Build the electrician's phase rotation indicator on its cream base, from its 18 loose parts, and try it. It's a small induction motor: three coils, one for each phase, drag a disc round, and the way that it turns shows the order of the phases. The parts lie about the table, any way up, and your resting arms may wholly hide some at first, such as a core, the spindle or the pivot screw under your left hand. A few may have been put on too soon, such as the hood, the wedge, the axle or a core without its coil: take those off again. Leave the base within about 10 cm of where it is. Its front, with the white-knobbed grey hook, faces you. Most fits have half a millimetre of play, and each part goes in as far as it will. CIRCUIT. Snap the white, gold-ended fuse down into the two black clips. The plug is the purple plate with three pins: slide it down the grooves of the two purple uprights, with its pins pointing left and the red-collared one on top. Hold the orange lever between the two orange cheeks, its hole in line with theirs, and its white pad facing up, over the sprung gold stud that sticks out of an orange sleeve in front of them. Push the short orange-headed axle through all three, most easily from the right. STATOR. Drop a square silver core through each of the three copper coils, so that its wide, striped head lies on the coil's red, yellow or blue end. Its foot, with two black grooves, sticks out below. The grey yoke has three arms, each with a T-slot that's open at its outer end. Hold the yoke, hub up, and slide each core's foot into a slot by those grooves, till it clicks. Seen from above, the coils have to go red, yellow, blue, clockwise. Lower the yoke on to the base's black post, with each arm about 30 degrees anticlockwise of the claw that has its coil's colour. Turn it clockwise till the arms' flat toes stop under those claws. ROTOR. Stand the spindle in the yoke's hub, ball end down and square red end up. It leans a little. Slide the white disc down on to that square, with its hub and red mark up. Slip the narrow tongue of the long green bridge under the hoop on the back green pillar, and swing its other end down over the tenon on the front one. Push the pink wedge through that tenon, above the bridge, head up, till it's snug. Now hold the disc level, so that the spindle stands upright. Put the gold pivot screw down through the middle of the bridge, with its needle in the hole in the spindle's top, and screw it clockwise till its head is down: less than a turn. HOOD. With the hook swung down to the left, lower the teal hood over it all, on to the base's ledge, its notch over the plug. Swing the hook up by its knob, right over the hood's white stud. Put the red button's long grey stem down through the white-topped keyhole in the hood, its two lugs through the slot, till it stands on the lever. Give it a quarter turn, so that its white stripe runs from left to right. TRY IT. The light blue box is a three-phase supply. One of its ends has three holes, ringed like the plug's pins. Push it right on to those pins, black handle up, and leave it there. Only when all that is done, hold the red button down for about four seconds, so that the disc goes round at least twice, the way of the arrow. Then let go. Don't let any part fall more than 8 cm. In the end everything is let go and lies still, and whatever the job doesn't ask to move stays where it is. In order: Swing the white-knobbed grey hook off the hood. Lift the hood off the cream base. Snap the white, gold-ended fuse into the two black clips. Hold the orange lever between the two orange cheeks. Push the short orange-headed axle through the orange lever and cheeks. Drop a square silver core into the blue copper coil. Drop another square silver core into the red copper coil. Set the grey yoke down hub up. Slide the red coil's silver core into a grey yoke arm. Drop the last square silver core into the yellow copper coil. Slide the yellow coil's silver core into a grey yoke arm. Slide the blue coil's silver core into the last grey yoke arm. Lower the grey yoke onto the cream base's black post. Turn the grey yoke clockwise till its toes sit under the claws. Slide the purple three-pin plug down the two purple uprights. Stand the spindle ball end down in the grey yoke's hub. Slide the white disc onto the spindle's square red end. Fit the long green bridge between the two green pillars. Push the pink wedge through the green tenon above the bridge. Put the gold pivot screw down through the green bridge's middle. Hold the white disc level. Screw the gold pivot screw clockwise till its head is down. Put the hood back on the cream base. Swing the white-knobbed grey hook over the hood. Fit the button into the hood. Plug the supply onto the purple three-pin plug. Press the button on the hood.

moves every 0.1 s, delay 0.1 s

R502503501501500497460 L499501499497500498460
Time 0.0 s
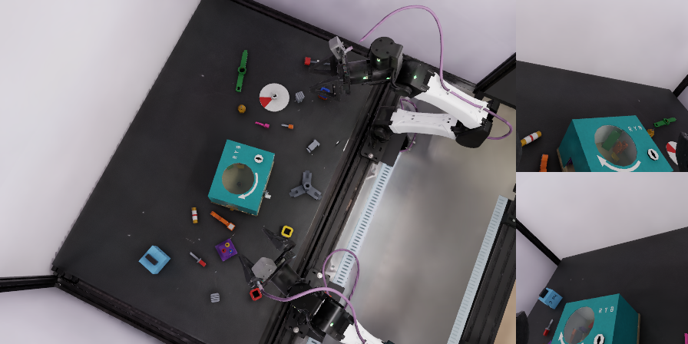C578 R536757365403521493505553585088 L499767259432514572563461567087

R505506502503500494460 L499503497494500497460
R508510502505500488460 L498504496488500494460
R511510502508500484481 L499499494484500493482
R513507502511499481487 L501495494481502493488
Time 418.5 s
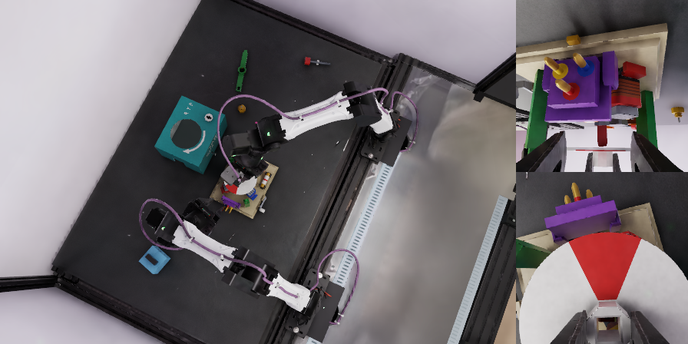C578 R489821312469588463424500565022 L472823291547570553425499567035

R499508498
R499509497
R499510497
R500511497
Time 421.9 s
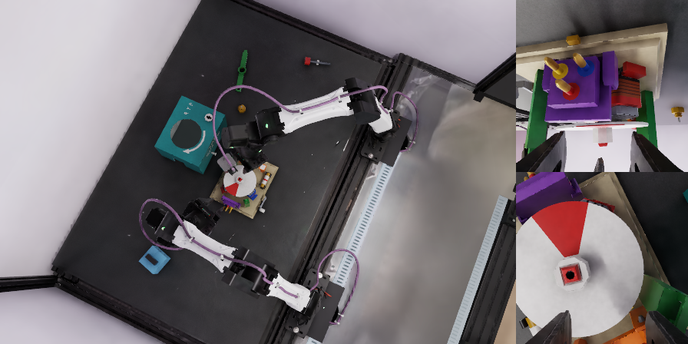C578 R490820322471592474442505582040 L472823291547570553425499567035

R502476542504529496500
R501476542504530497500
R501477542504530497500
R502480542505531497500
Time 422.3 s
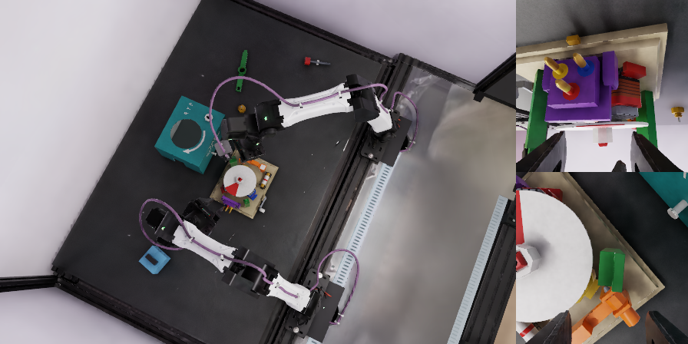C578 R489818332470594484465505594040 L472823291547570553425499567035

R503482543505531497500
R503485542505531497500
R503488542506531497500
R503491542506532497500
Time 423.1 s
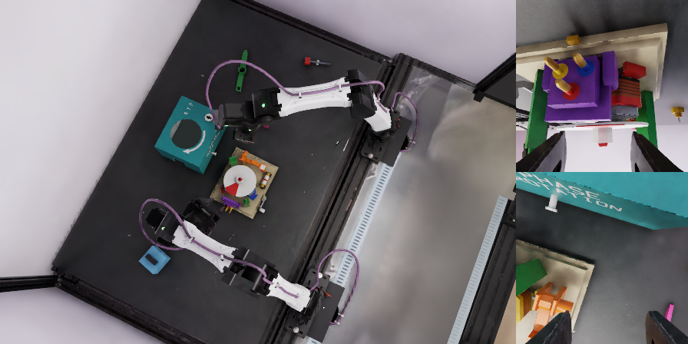C578 R488814348471596506515499599040 L472823291547570553425499567035

R506496542508532497500
R507495542508532498500
R507495543509532499500
R509495544509532499500
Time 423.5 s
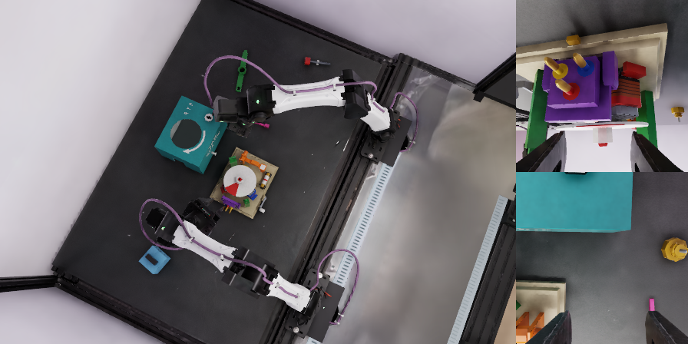C578 R487815356475595517541494591040 L472823291547570553425499567035

R509494544510531499500
R508494543510531500500
R509494544511531500500
R510494544511531501500
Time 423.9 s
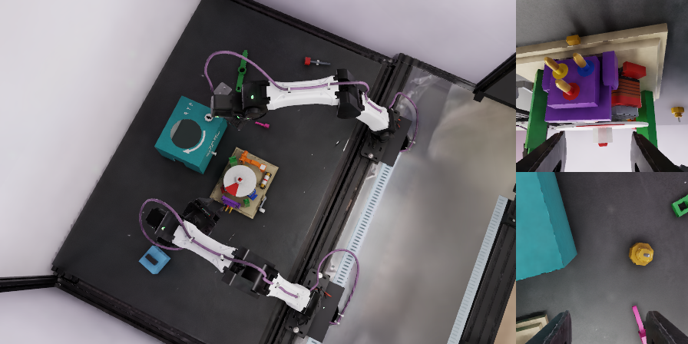C578 R486815365480593530567491574040 L472823291547570553425499567035

R511493545512531501500
R512493546512531501500
R512492547513531502500
R513492548513530503500
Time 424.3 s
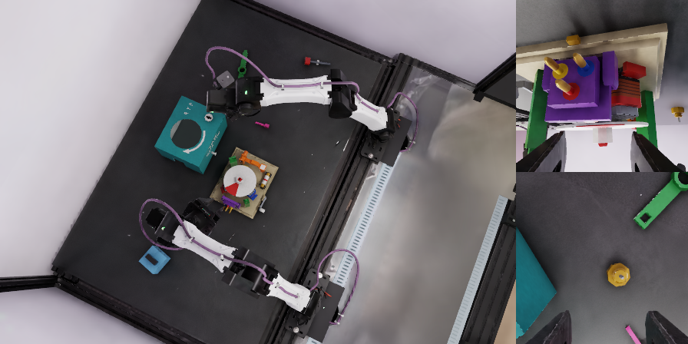C578 R485815374486590540584490553040 L472823291547570553425499567035

R514492548514529504500
R514492547514528505500
R513492547515528507500
R512493545514526507500
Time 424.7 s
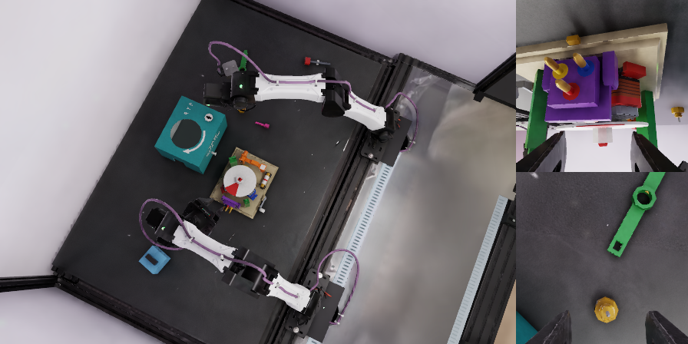C578 R486816383490587549594492532040 L472823291547570553425499567035

R511494544514524507500
R509495542514522507500
R507495541513520507500
R506496538513518507500
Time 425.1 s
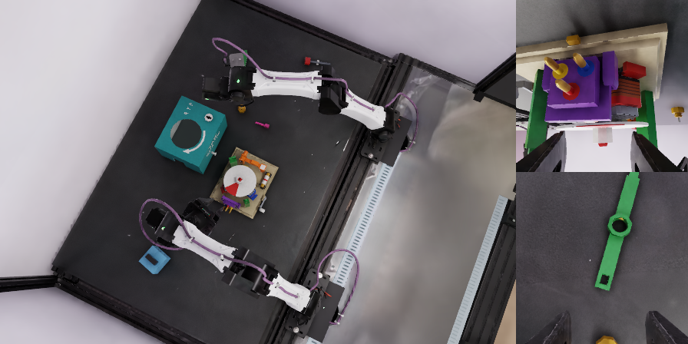C578 R487817391496582557599497511040 L472823291547570553425499567035

R505497536513517507500
R505502535513517506500
R506509534513517505500
R507513528512515502500
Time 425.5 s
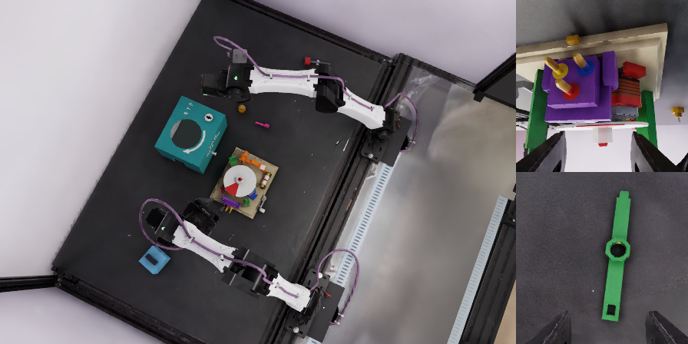C578 R486821398499577563600506495040 L472823291547570553425499567035

R507513522511513501500
R507515518509509497500
R507515516508506495500
R507510515507504495500
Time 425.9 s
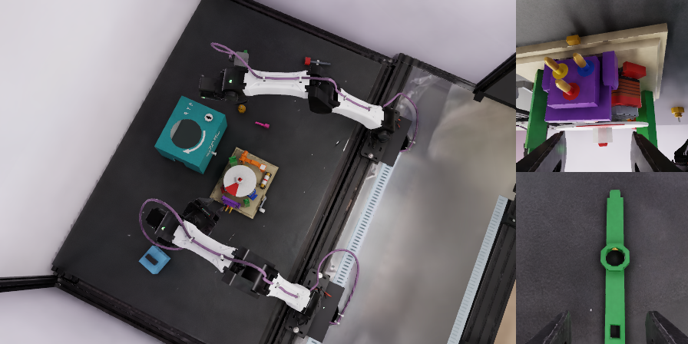C578 R486829400504575566599506487040 L472823291547570553425499567035

R508507515506503495500
R508503516506502495500
R509503517506502495500
R510505519506502494500
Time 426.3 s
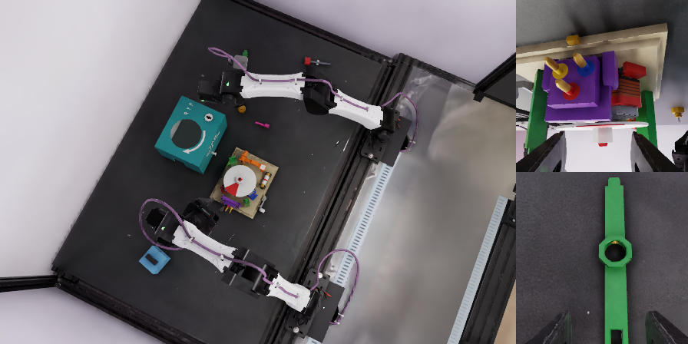C578 R486833401505575566599506486040 L472823291547570553425499567035

R511505520506502493500
R513505521506502493500
R514504521505502493500
R513503521505501493500
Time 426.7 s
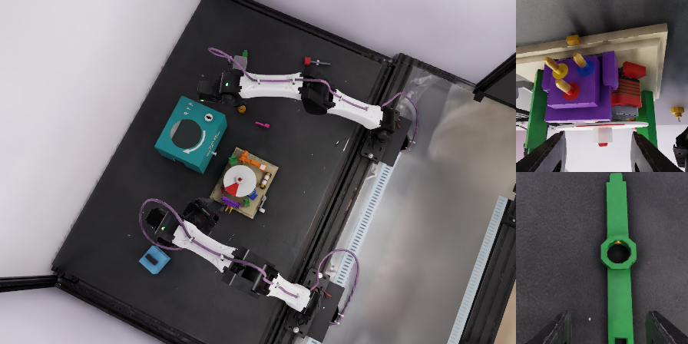C578 R485835402505575566599506485040 L472823291547570553425499567035

R513501520505501493500
R513500517505501492500
R513499515505500492500
R513499514505500492500
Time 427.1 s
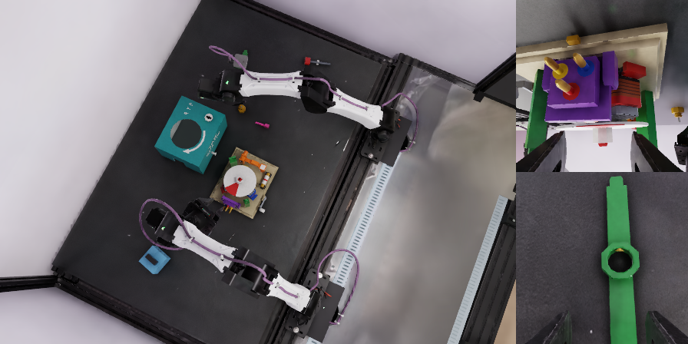C578 R485836404506575566598507484040 L472823291547570553425499567035

R513497513505500492500
R513497513505500492500
R513497512504500492500
R511498509503500493500
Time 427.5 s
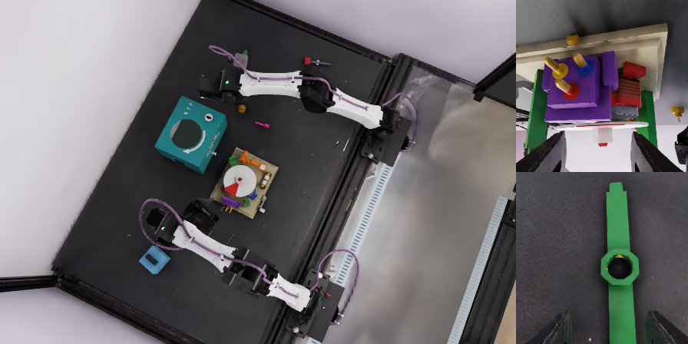C578 R486836406507573568599506484040 L472823291547570553425499567035

R509500505502500495500
R505501500501500497500
R502501498
R499499497
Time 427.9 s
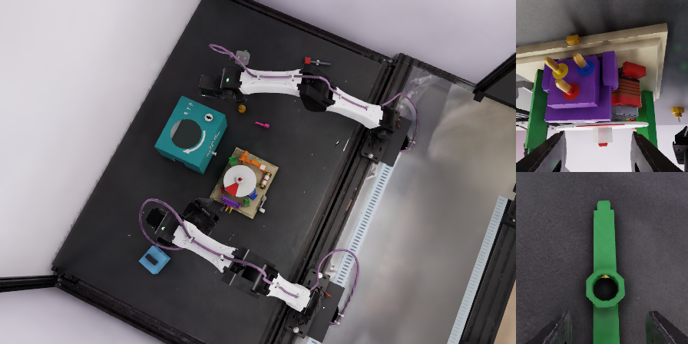C578 R489836408511571570599501484040 L472823291547570553425499567035

R498499497
R498499498
R498499498
R498499499
R498499499
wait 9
R498505504
R498510509499500500500
R498509508
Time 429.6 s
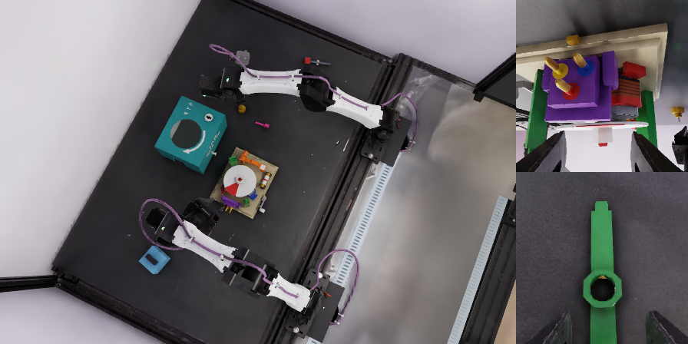C578 R489836408511571570599500484040 L472823291547570553425499567035

R499513510
R499514512
R499513512
R500513510
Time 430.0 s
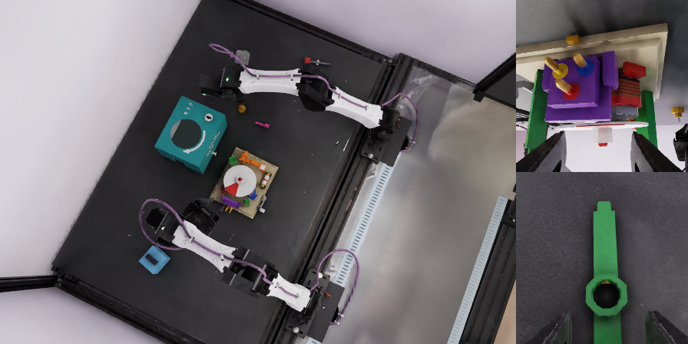C578 R488838410511571570599502483040 L472823291547570553425499567035

R502514509
R503516508499498497500
R504518508499498497500
R504517509499498497500
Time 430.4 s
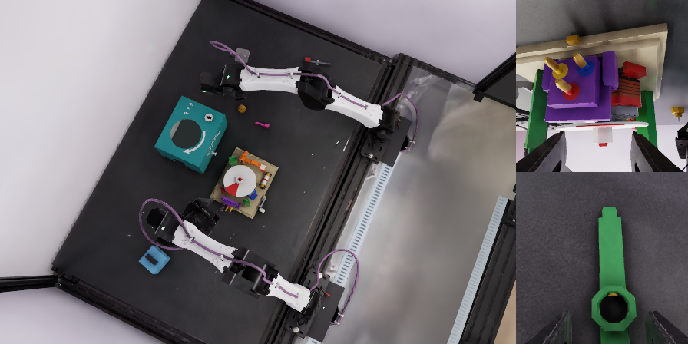C578 R488840412510571570599502483040 L472823291547570553425499567035

R503513508
R502509506
R502507504
R502507503
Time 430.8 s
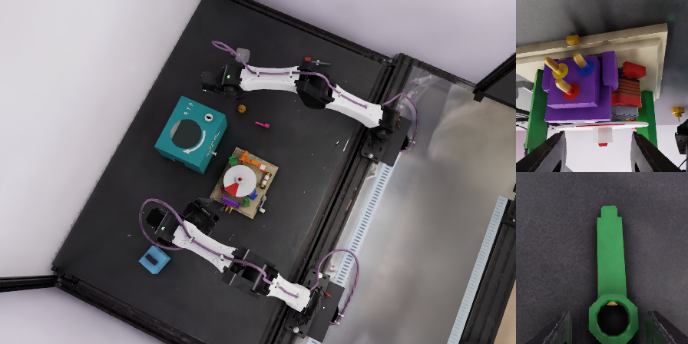C578 R488842414510571570599502484040 L472823291547570553425499567035

R503507502
R503507502
R503506502
R502503502
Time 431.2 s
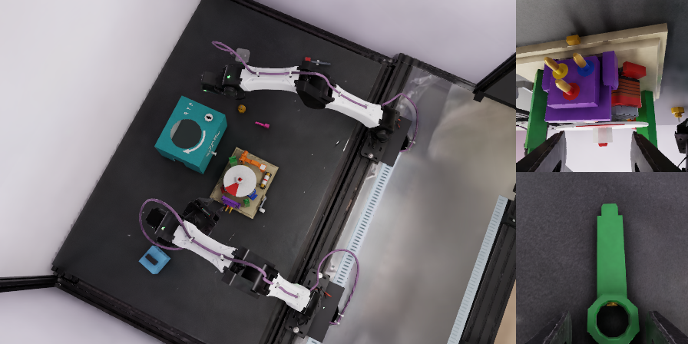C578 R489843414510571570599501485040 L472823291547570553425499567035

R501502501
hold
hold
R500501499499500500460
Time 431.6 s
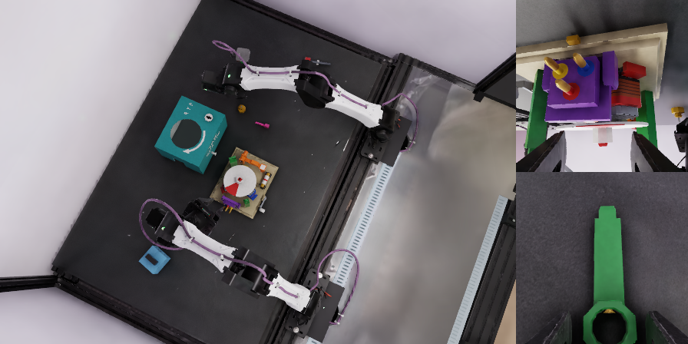C578 R489843415511571570599500485040 L472823291547570553425499567035

R500501499499500500460
R500501499499500500474
R500500499499500500474
R500500499499501500473
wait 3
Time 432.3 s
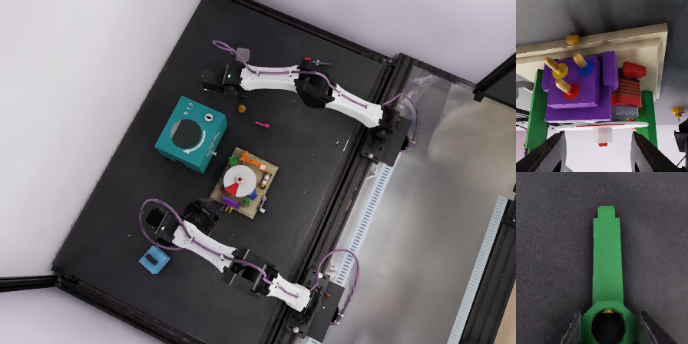C578 R489843415511571570599500485028 L472823291547570553425499567035

hold
hold
hold
hold
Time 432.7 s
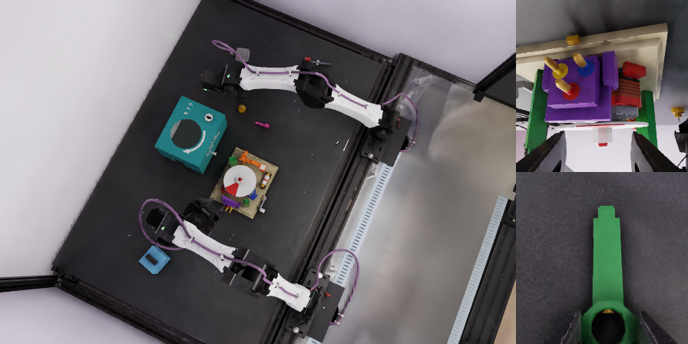C578 R489843415511571570599499485028 L472823291547570553425499567035

hold
hold
hold
R500492500 L499501494500501503507
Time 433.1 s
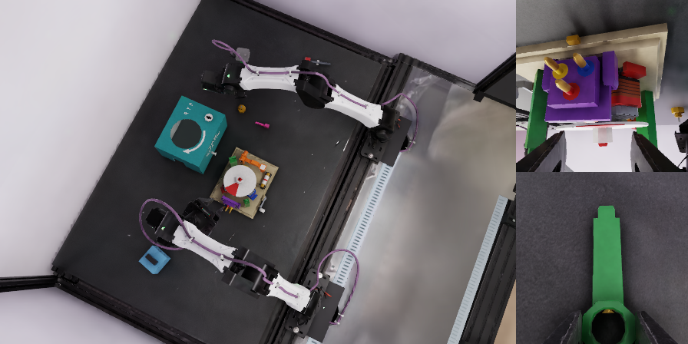C578 R489843414511571569599500484028 L472823291547570553425499566035

R500483500 L497502488500503506507
R501470500 L495502477499505512500
R501458502 L491502468498508518500
R503454502503500502490 L487498462498510525500
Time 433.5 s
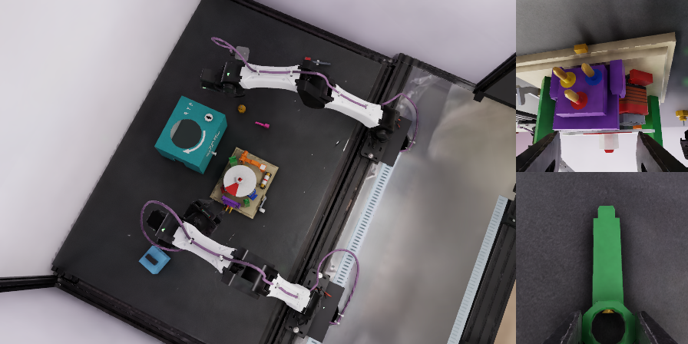C578 R488838414510573568599501484028 L473826287547572551427499568042

R505454502503500503490 L484494461498513529500
R508459502504500503490 L484495462497514531500
R506451502504500505490 L484497463495515531500
R504442503505498507490 L484501463493515530500
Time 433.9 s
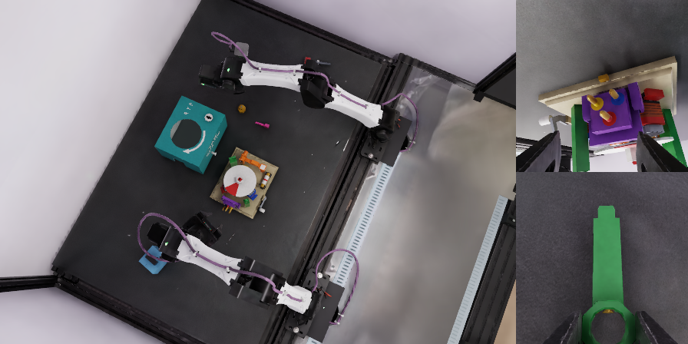C578 R488833414510573568599501484028 L471825277535582546436485575042

R504437503504497507490 L482501463492515530500
R503437503504495506490 L481501463491515530500
R504440502503494504490 L481500463490515530500
R503447499503493503490 L480499463488516530500
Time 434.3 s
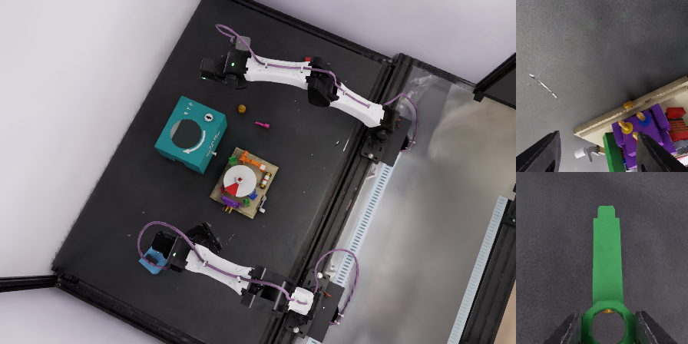C578 R488822414505573568599506486028 L469826267521591537450478584042

R501451495503492503490 L479498462487516530500
R500449486503491504490 L478498461486515529500
R499447476503489504490 L478499459485515528500
R500453473503489502490 L477498458484514528500
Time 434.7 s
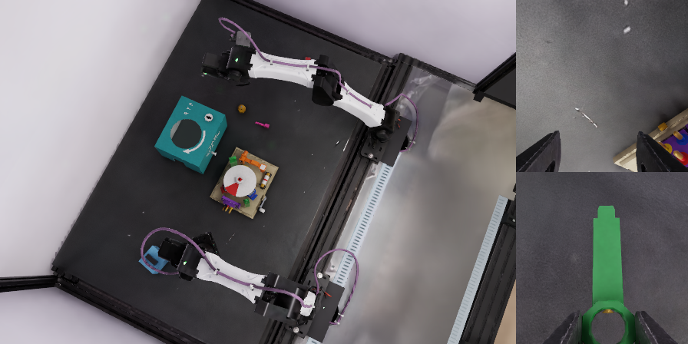C578 R488816413502574568599507490028 L468826259508596526465478591042

R499461468502488500490 L476497457482514527500
R499471467502489498490 L475496455481513526500
R500477470501489497490 L473496453480513525500
R501477470501489497490 L474496453481511523500
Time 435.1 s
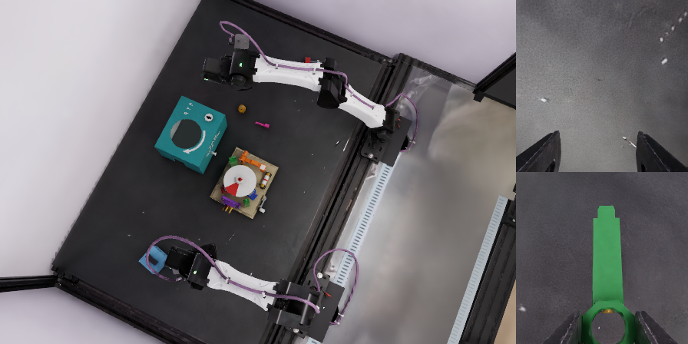C578 R487810404495574567600507499028 L465827247491599512482487597042

R501475469501489497490 L475495455483510520500
R501474466502488498490 L478493468487507516500
R500473464502487498490 L481492480491505513500
R500473467502488499490 L485492489493503510500
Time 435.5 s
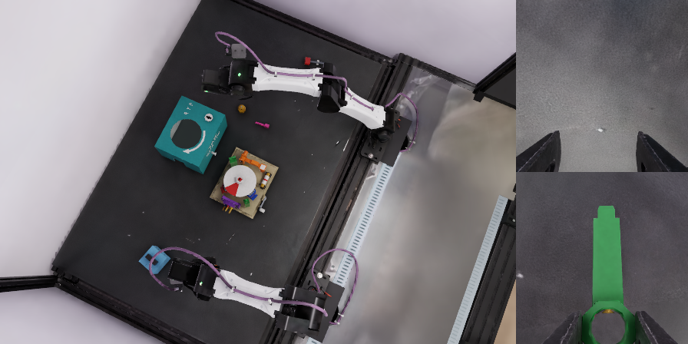C578 R486811396494576565600502506028 L462828238482598503489495599042

R501474471502489498490 L488493491495502509500
R502476473502489498490 L490493492495501508500
R502476473502489499490 L490493492496500508500
R498475464501486501490 L491493494497500507500
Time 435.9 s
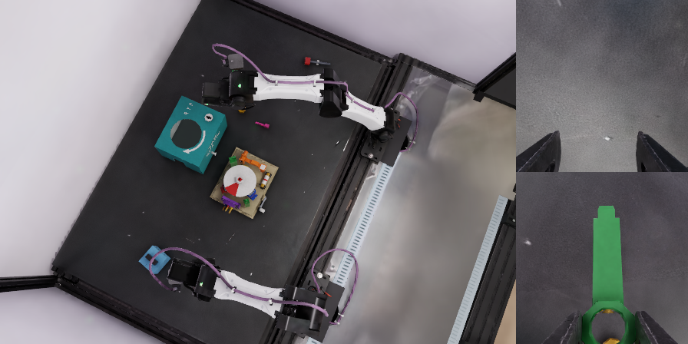C578 R485810387491577564599498516028 L460827237478598500492498600042

R498475456501483502490 L493495496498500505500
R499475461501484503490 L496498497
R496475459501483504490 L499501498
R492475458501482506490 L501502499
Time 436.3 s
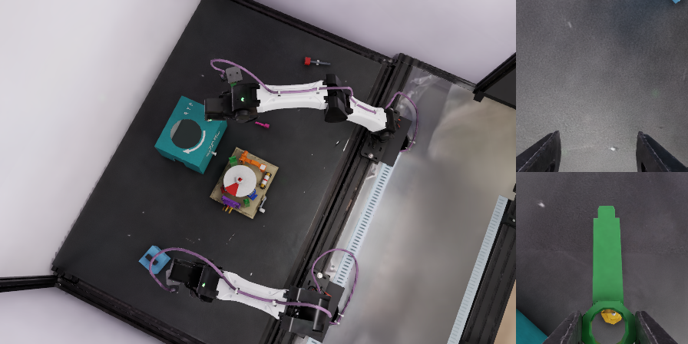C578 R486810377487578561596495527028 L459826236473596498492500600042

R491477454501481506490 L501501500
R494479464501484505490 L501501500
R493478462501484506490
R493477462501483506490
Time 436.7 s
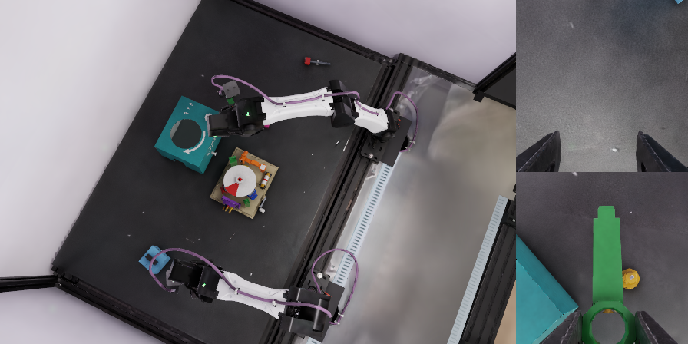C578 R484809363477579557590496543028 L459826236473596498492500600042

R493477458501481506490
R492476451501479507490
R492476447501478507490
R492476450501479507490
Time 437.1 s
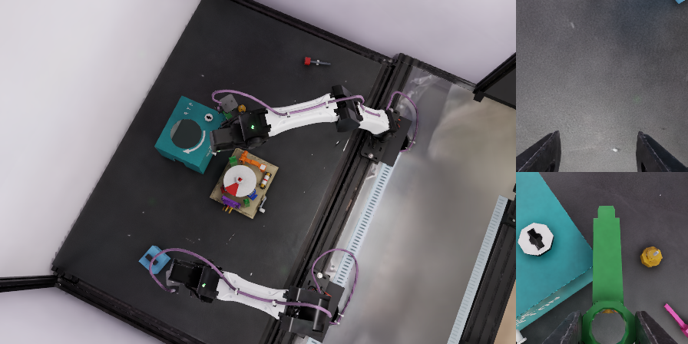C578 R483810353470580552584496555028 L459826236473596498492500600042

R492476451501479507490
R492477452500478507490
R493477454500479507490
R492476452500479508490
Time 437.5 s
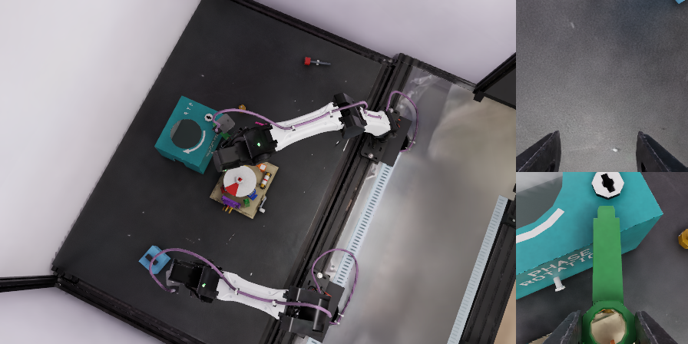C578 R481810338461580545572497569028 L459826236473596498492500600042

R492474450500478509490
R492474450500479509490
R492475449501479509490
R492474448501479509490
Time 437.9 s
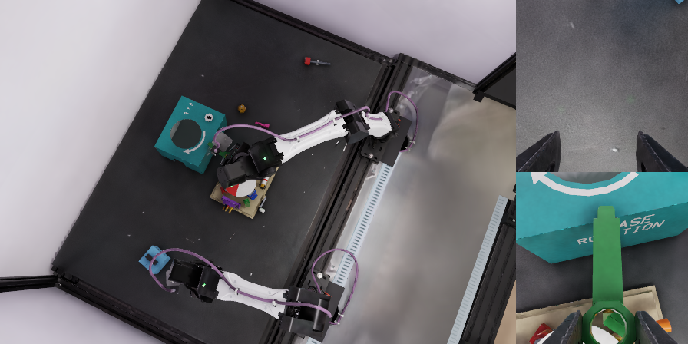C578 R480810323451580535556498583028 L459826236473596498492500600042

R490474448500479509490
R488475446500479509490
R486476444499479510490
R486483443500479509490
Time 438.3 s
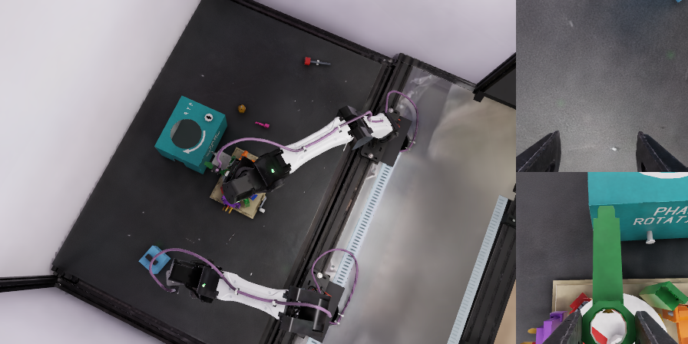C578 R479806311445579527543500590028 L459826236473596498492500600042

R489489457501484507490
R489490456501484507490
R489487454501484507490
R488484457500485508490
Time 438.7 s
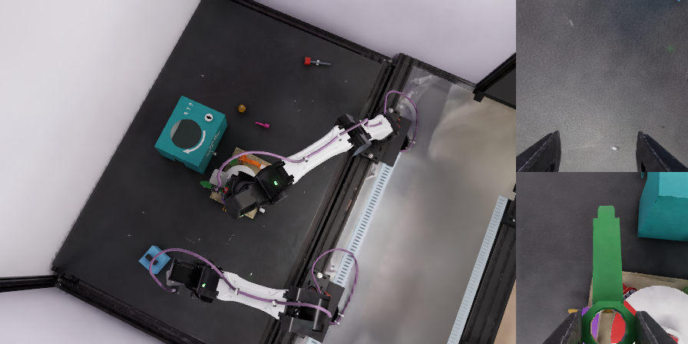C578 R478807299440578518529500596028 L459826236474596498492500600042

R490485458499486509490
R494488462499487509490
R492488464499488510490
R491489463498489510490
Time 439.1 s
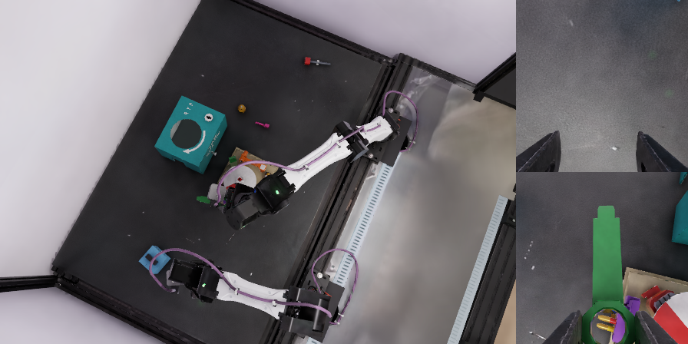C578 R476806289436576510517501599028 L459826236474596498492500600042

R491493463498489510490
R492495463498489509490
R491496460498488510490
R490499457499487510490
